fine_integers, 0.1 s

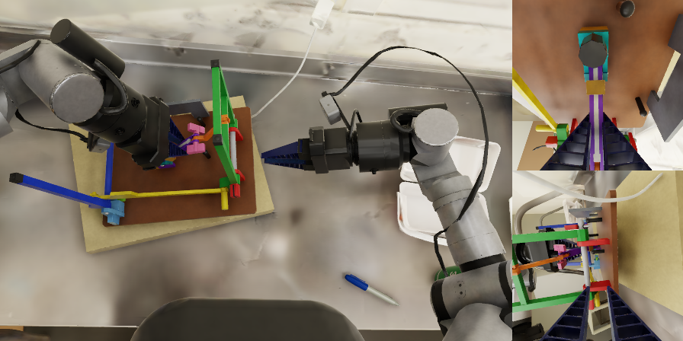R 417 -110 165, 5 93 -37, -2 -37 -93, 25. L 429 47 149, 2 -51 -86, 100 5 0, 15. Camera 142 10 878, 32 -13 -94, 1 -99 14
41668,-10950,16538,-19452,587,-375,2465,42885,4697,14931,18722,19613,-5138,1479

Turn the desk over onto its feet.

41694,-10961,16403,-19555,530,-352,2564,42812,4830,15493,18839,19058,-5625,0
